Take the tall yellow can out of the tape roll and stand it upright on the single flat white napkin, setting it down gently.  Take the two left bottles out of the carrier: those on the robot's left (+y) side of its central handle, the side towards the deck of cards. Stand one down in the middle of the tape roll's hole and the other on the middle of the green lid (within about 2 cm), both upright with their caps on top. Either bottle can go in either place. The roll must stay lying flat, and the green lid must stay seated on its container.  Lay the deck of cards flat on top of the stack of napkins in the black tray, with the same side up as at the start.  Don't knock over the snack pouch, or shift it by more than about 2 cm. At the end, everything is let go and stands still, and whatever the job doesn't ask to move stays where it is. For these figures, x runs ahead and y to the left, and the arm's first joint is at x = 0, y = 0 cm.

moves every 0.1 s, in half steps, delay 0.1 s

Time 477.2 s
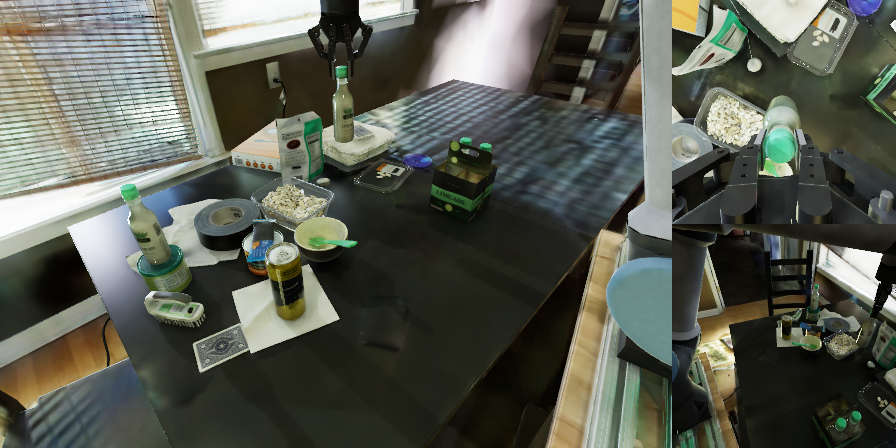C537 R495552449500600501600500492024

R244576425498438499490
R268580407498442499490
R300578397498448499490
R339572402498458499490
R381558419498468499490
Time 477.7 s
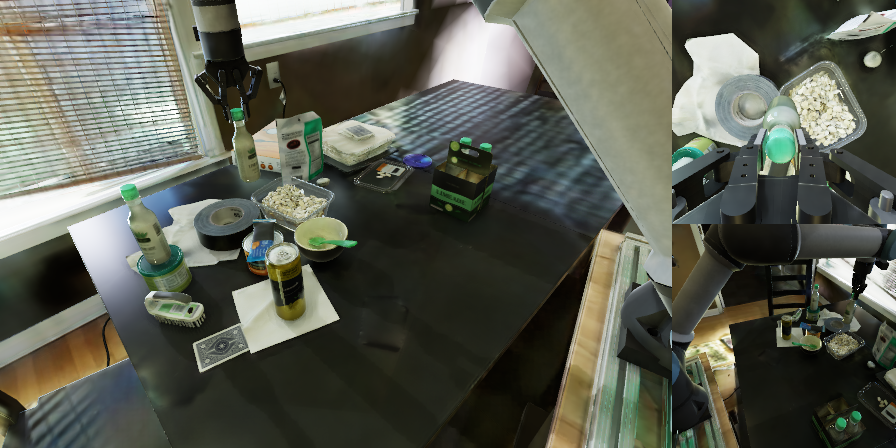C537 R442566431499600500593500537024

R431540447499480497490
R472524474499492497490
R495514491
R499512497
R499508497
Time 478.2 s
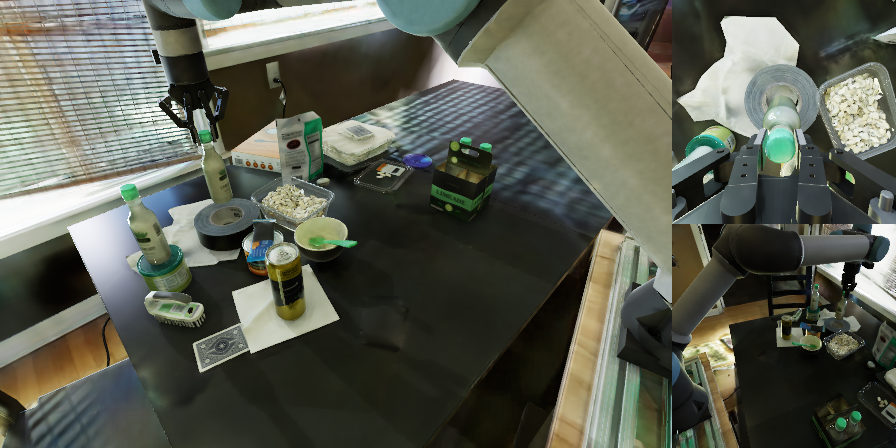C537 R430572423500600500588500547024

R501508498
R501506498
R501504498
hold
hold
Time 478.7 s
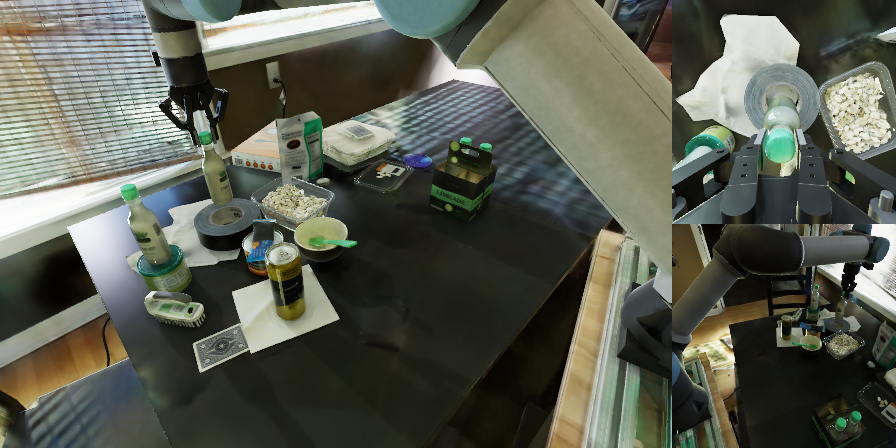C537 R430573423501600500588500547024

hold
hold
R497544501
R497626501
R500660500
R501606498
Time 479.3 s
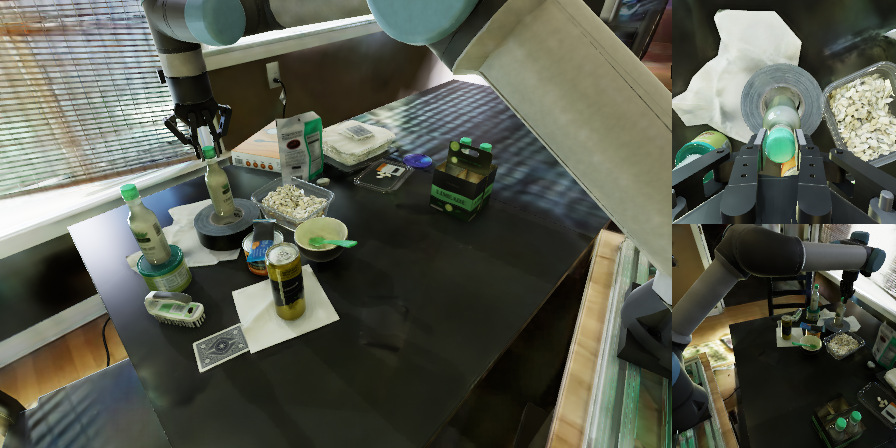C537 R430585423500600500588500547024

R501534498
hold
R503504499
hold
hold
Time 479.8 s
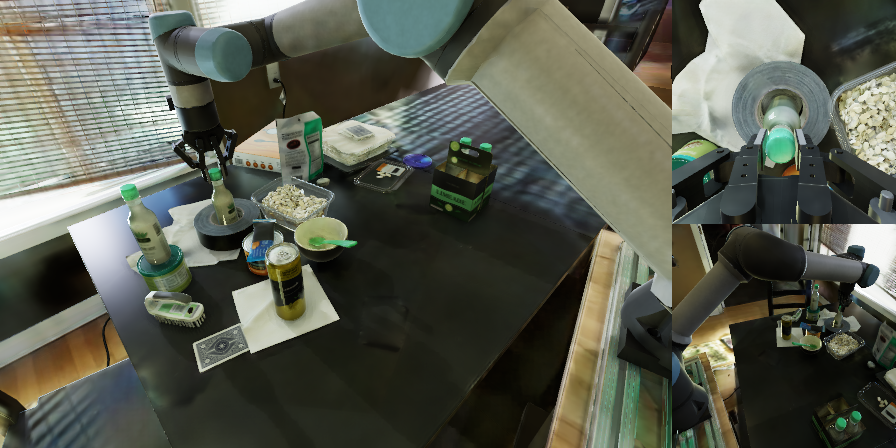C537 R430594422500600500588500547024

R500502500
R500504500
R500506500
R500508500
R500508500
R500510500
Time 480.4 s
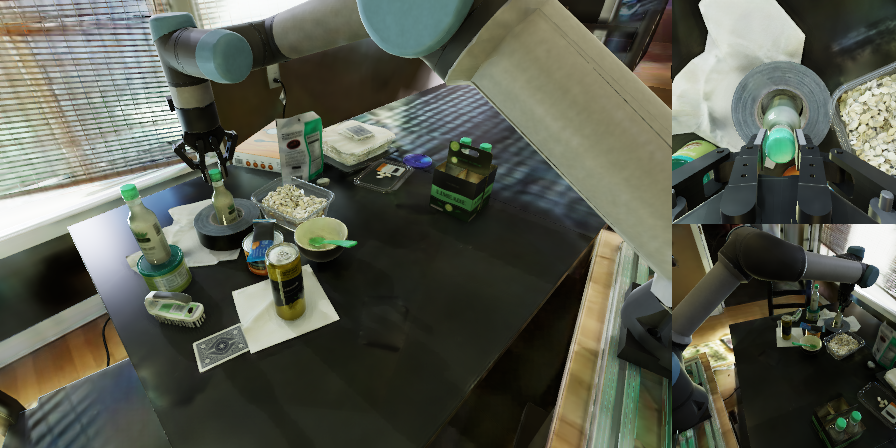C537 R430595422500600500588500547024

R500510500
R500510500
R500500500
hold
hold
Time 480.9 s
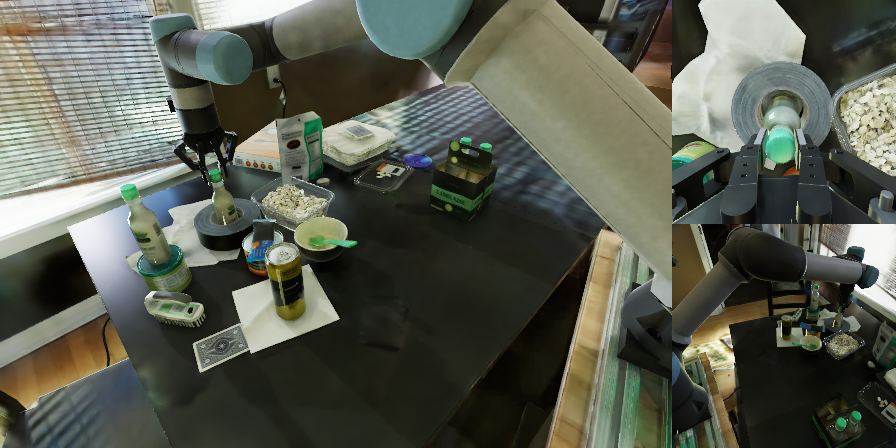C537 R430595423500600500588500547024

hold
R500502500500500500540
R500502500500500500540
R500500500500500500540
R500500500500500500540
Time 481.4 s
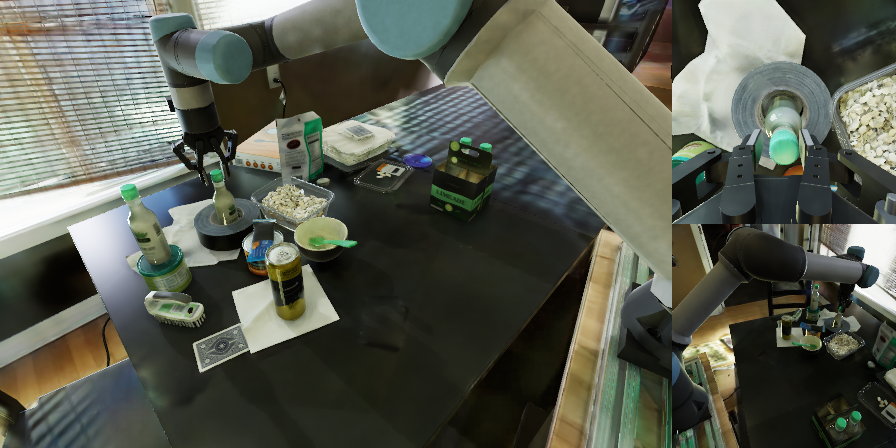C537 R430595423500600500588500547040

R500486500500500500539
R500472500500500500528
R505446498500500500516
R509428495502500501505
R525416486
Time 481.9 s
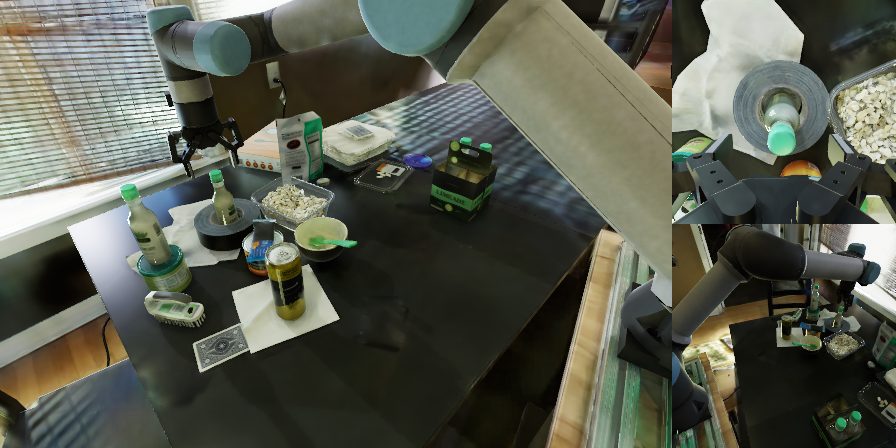C537 R430590422501600500588499547085

R538418480
R530446484
R513472494
R501490503
R502492501
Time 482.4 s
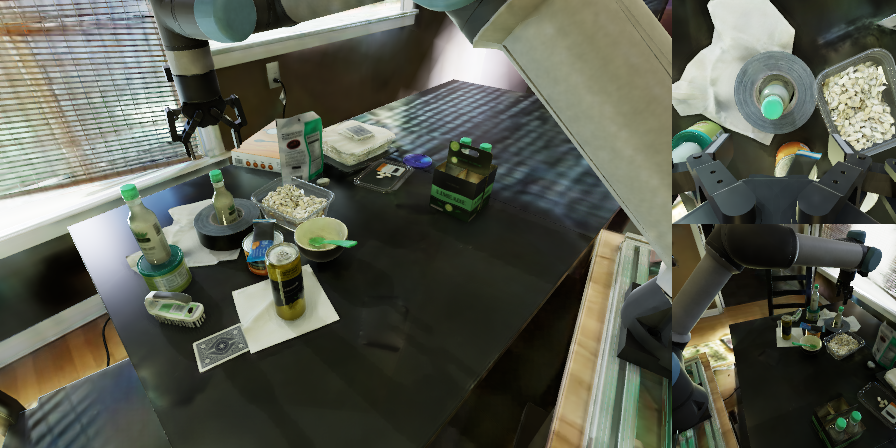C537 R435579419500600500588500547085

R502492501
R502494501
R502496501
hold
hold
hold
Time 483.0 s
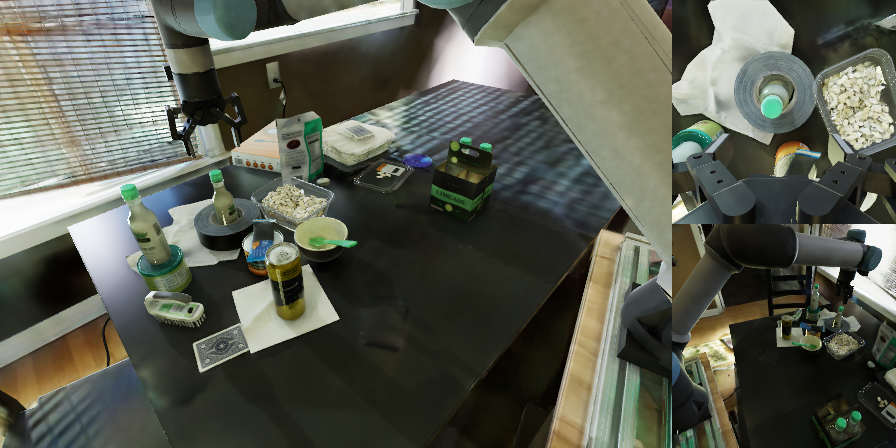C537 R435578419500600500588500547085

hold
hold
hold
hold
hold
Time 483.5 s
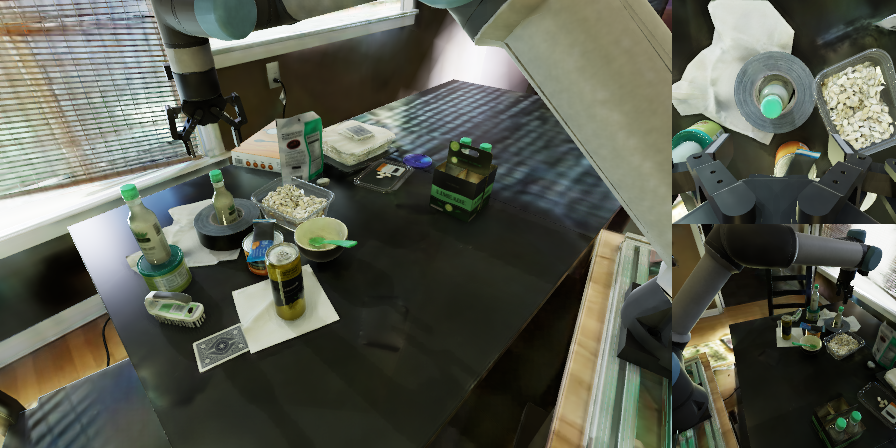C537 R435578419500600500588500547085

hold
hold
hold
hold
hold
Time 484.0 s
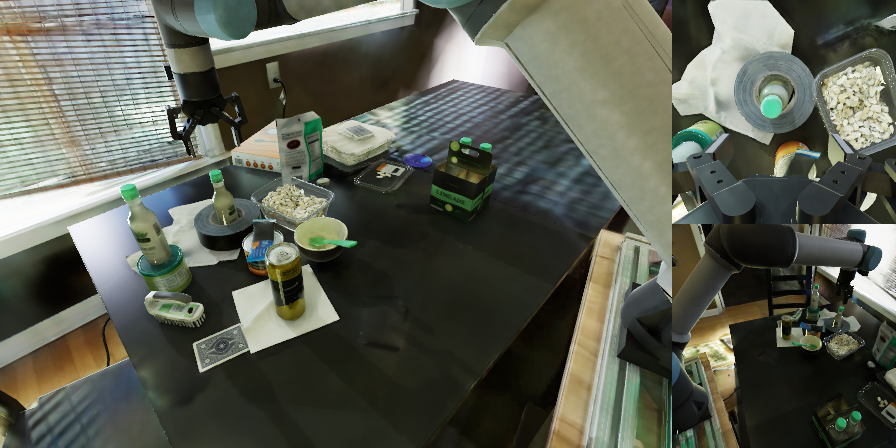C537 R435578419500600500588500547085

done
